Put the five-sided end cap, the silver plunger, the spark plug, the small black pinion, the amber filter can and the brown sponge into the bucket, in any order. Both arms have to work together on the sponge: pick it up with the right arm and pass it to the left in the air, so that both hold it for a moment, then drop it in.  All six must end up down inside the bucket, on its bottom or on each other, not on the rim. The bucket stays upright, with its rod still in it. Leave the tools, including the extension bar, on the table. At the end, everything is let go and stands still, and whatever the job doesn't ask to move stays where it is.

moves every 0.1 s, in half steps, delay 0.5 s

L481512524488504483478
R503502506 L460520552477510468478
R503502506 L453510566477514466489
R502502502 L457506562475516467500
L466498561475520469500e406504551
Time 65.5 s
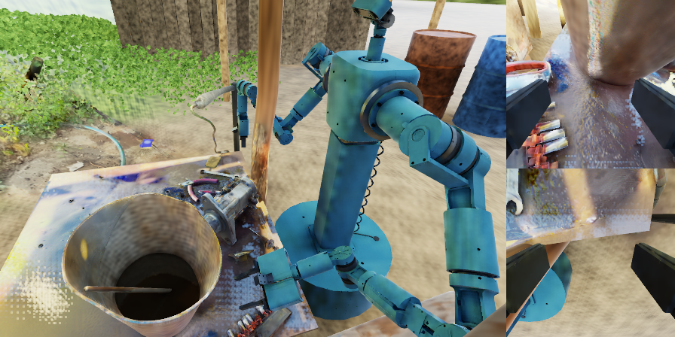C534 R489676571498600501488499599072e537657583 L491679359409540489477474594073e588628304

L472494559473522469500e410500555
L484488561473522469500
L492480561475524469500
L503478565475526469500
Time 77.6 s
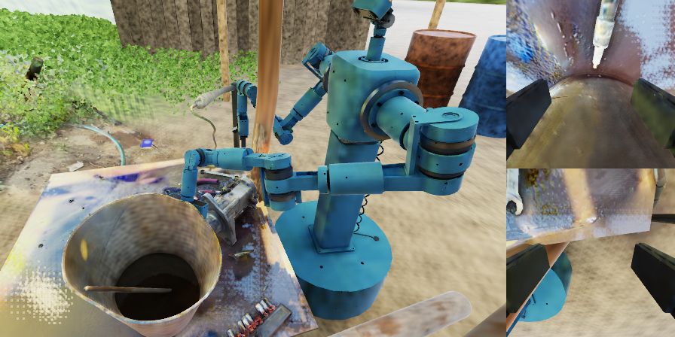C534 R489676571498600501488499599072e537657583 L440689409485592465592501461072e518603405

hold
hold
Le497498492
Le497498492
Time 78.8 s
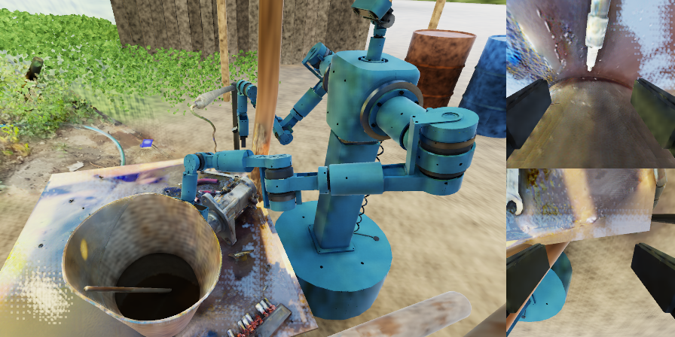C534 R489676571498600501488499599072e537657583 L440690408486593465593500462072e519604406

L490518497509516495500
L489532493510516497500e494506465
L491542491510514499500e496514465
L493542489506508503500
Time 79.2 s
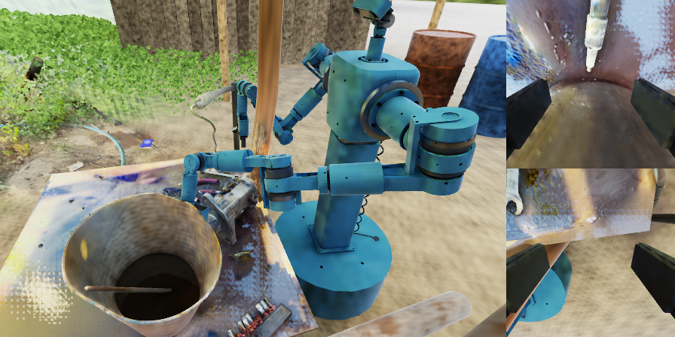C534 R489676571498600501488499599072e537657583 L440690408486593465592500462072e519604405

L496544496506504503500
L498538496506504501500
L501532494506500503500
L502518500e499504486
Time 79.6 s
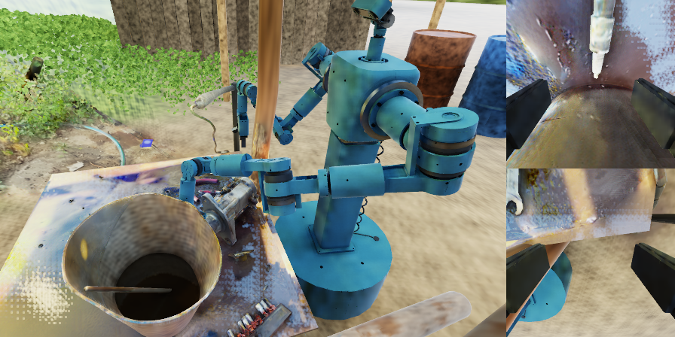C534 R489676571498600501488499599072e537657583 L438696407484595474587501451072e518605401

L500506496e500500504
Le501496512
hold
hold
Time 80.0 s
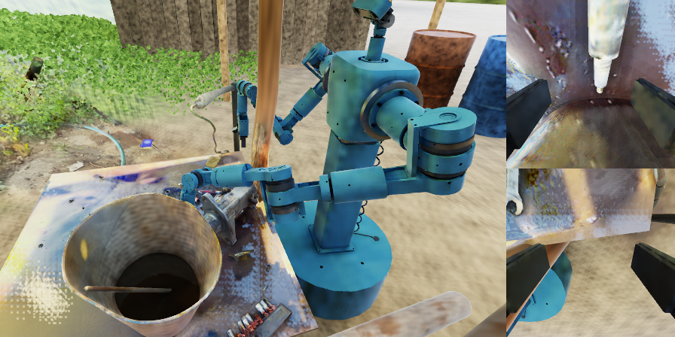C534 R489676571498600501488499599072e537657583 L437704407481596478586506449072e519609398

hold
hold
hold
L500498500500500500460
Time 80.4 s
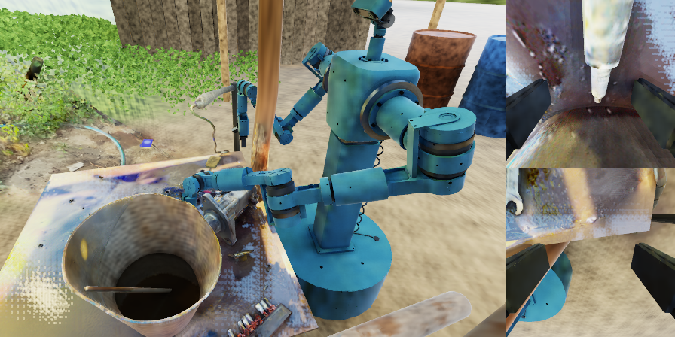C534 R489676571498600501488499599072e537657583 L437705406481596479586506450072e519610397

L500500500500500500460
L500500500500500500460e503502510
L502500500500500500460
L502502502500500498472
L498498500500500500488e501498514
L502500502500500500488e497496492
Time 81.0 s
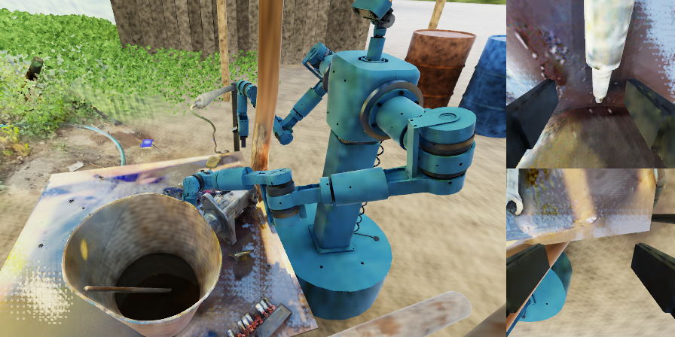C534 R489676571498600501488499599072e537657583 L437705406481596479586506449044e519610397

L499500492498502500488
hold
hold
hold
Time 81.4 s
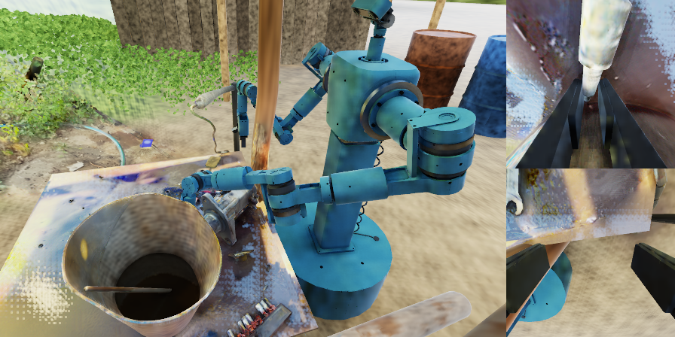C534 R489676571498600501488499599072e537657583 L437705407481596479586506449013e519610398

hold
L493482505498498502490
L489466511
L486458515498498504490
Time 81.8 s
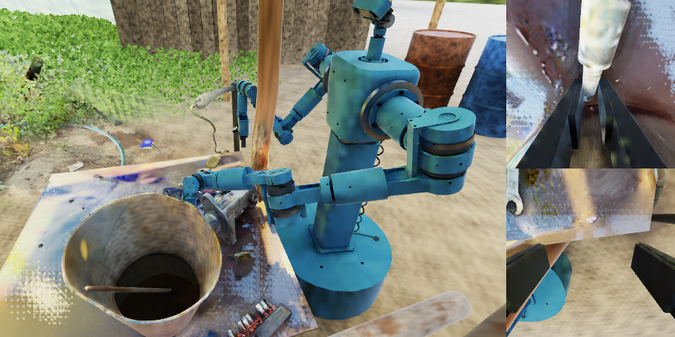C534 R489676571498600501488499599072e537657583 L437705406481596479586506449013e519610398

L484456514495496506490
L484456516
L486454519498498504490
L486450523497496506490e490466503
L485448525499496506490e488462499
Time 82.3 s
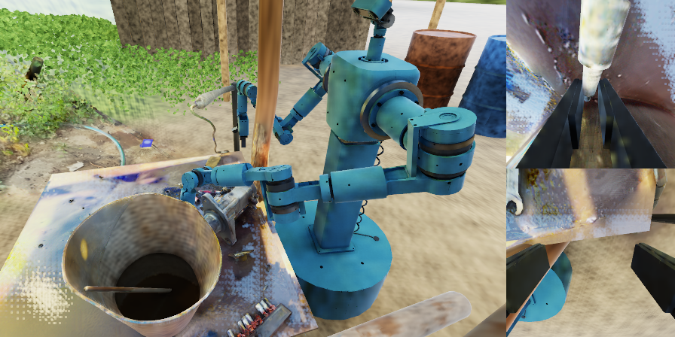C534 R489676571498600501488499599072e537657583 L435699408480595477587506450013e519608401

L481432526499496506490
L482424536501496508490
L479410546507496511490e485442486
L475396550511498509490
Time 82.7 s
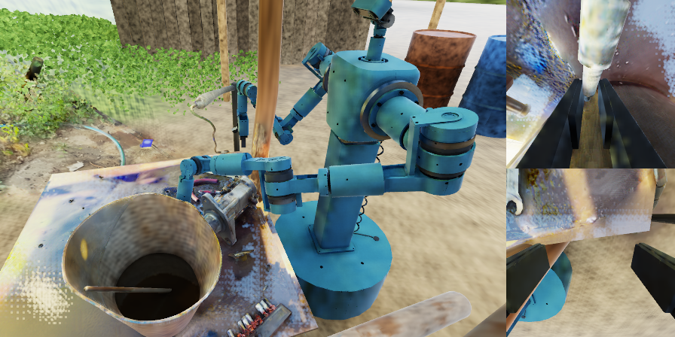C534 R489676571498600501488499599072e537657583 L433689413478594475588508452013e518602404

L471388547519500510490e485426472
L469384549527500511490
L467380531535500512490
L468382523543500512490
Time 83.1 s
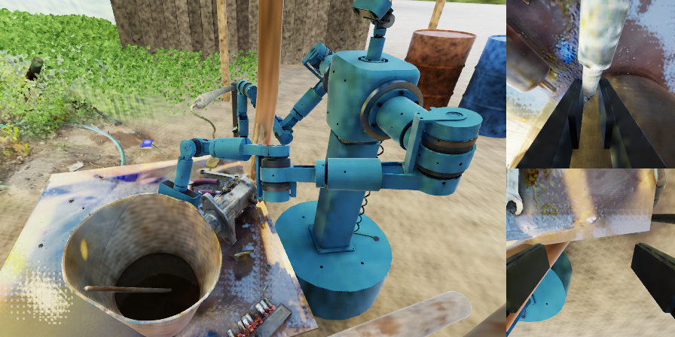C534 R489676571498600501488499599072e537657583 L429673420473593476589514456013e515591404

L470402495541496510490
L474424479539492508490
L478452458534484503490
L482474442530478499490
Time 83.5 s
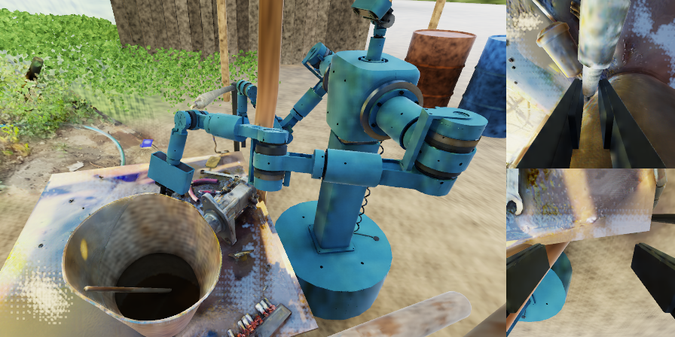C534 R489676571498600501488499599072e537657583 L423649430466594495587529460013e512578393

L486504420529472493490
L490526400527466487490
L500554400522468482490
L510574403516470480490e512554457
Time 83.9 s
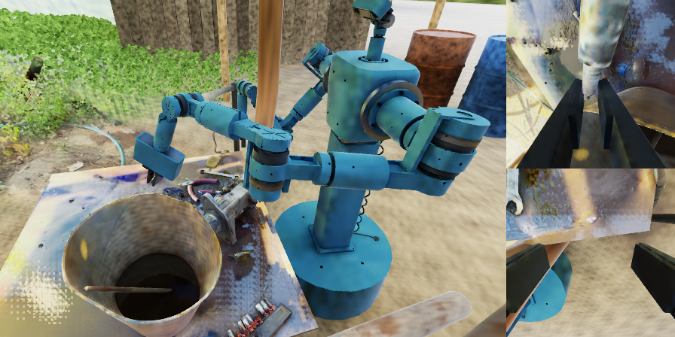C534 R489676571498600501488499599072e537657583 L417632427460589519587544477012e511572373

L522592422508476479490e511558475
L530606439504484478490
L538612448500490478490
L541612454498492480490
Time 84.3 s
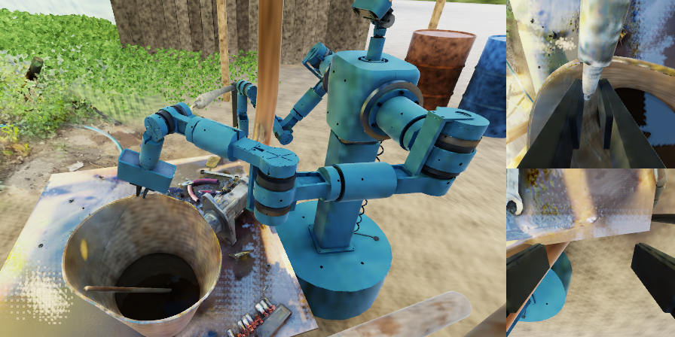C534 R489676571498600501488499599072e537657583 L415636408462588529592538507012e513577359

L542612458496494481490
L546614461494496481490
L541600468494498483490
L537588474495498487490
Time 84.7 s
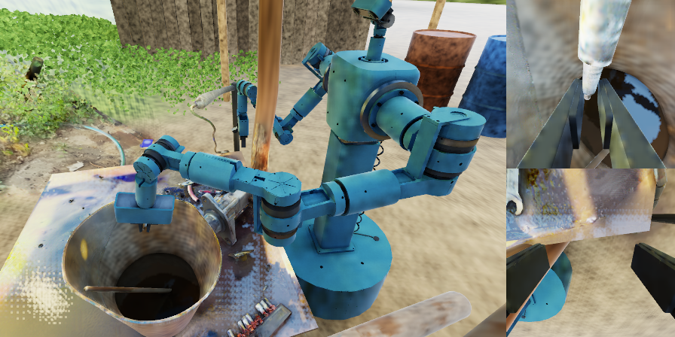C534 R489676571498600501488499599072e537657583 L421658392473592527595522521012e515588355

L528564481497498492490e509538513
L522546486497500494490
L510522497
L504506500e503506492
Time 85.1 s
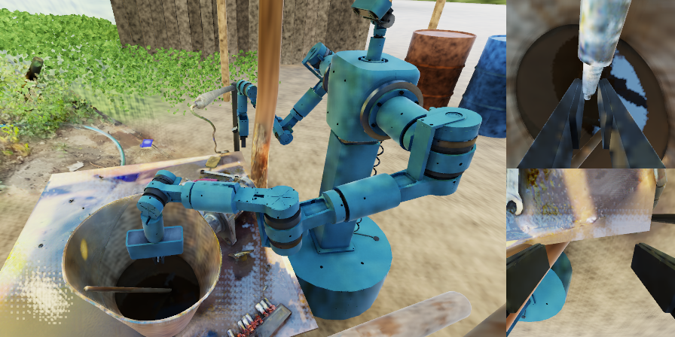C534 R489676571498600501488499599072e537657583 L430682383485596523597509524012e516598358

Le503504488
hold
hold
hold
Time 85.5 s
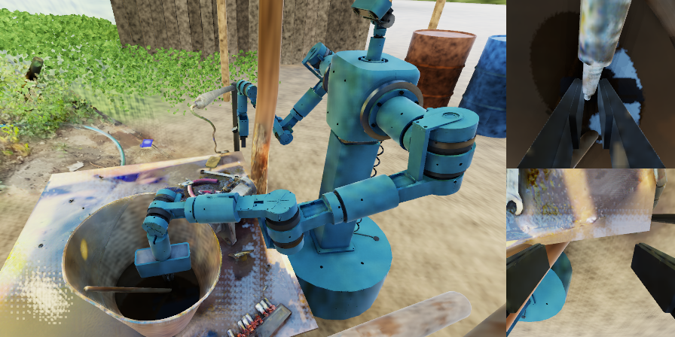C534 R489676571498600501488499599072e537657583 L435692380490597521597505524012e517603363

L500500500500500500514
L500500500500500500512
L500500500500500500506
hold
hold
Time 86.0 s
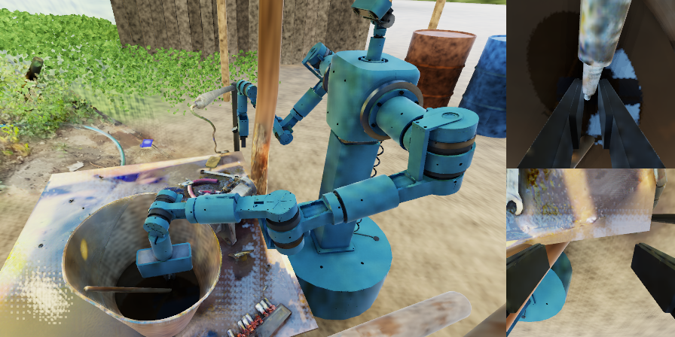C534 R489676571498600501488499599072e537657583 L435692381490597521597505524012e517604363

hold
L509476495502496496500
L519452490505494494500
L528424481505490494500
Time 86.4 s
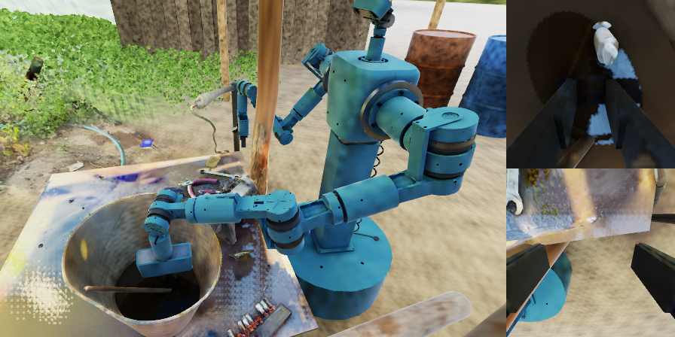C534 R489676571498600501488499599072e537657583 L435692381490597521597505524024e517604362

L536406478505486492500
L541394470503484494516
L545388470502480498516
L549386471502480500506
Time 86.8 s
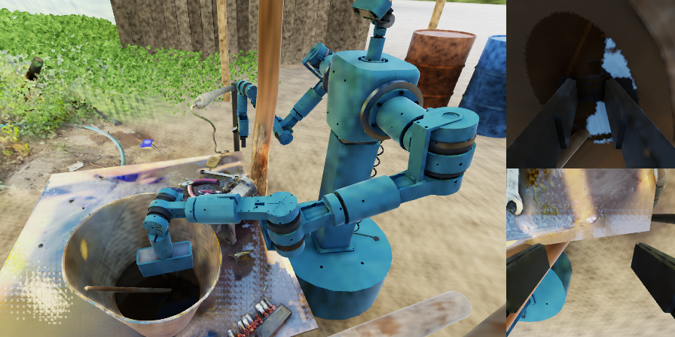C534 R489676571498600501488499599072e537657583 L437688380492597522596502526024e518601356

L553388469502478502500
L559392472504474504500e552480421
L565396474504474504500e554484429
L572412483506472503500
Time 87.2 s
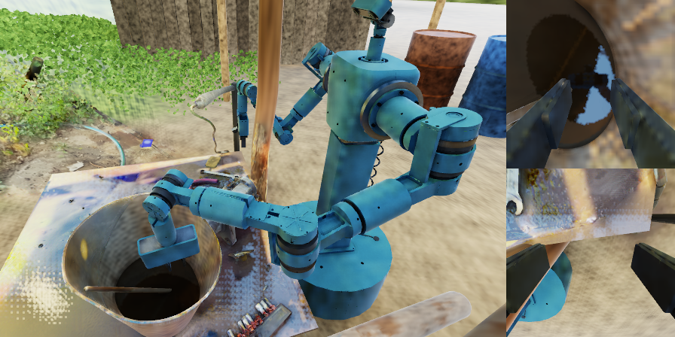C534 R489676571498600501488499599072e537657583 L447665375493597524592497540040e524593336

L582424488506470501500
L593452497509470493500
L600478506513470489500
L593510514514472483500
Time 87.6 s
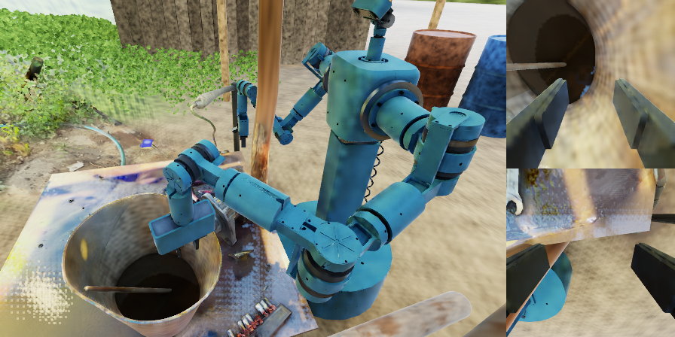C534 R489676571498600501488499599072e537657583 L461642370487596524582497557040e535586318

L583534519514472479500
L570564527516472478500
L561588532519470474500
L544606537519472474500e530574499
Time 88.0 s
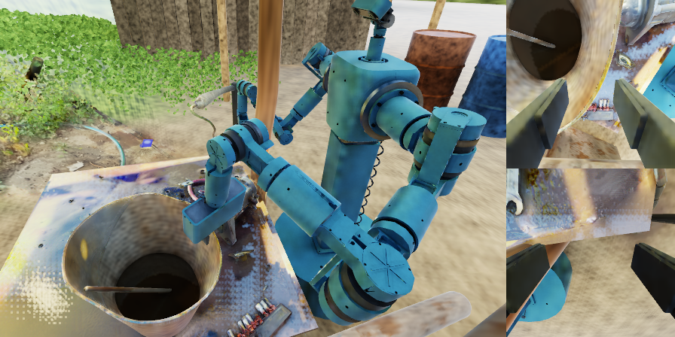C534 R489676571498600501488499599072e537657583 L481630370485595528565488575040e546585307

L526616539519474476500e525580509
L504620543520472480500
L486620539520472486500
L478608536519476490500
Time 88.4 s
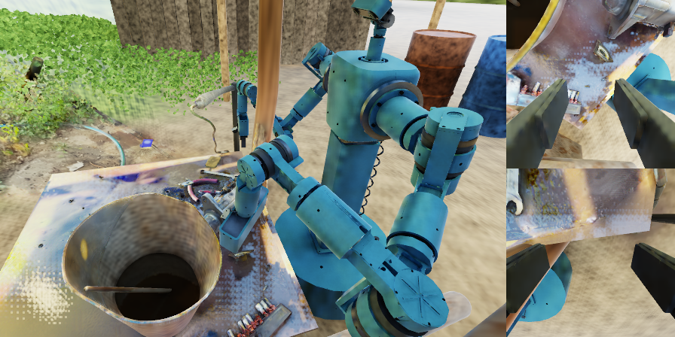C534 R489676571498600501488499599072e537657583 L496643376495592538542468585040e555593302

L472594533517476494500
L477570528515480495500
L485548525513486495500
L493524513506492497500
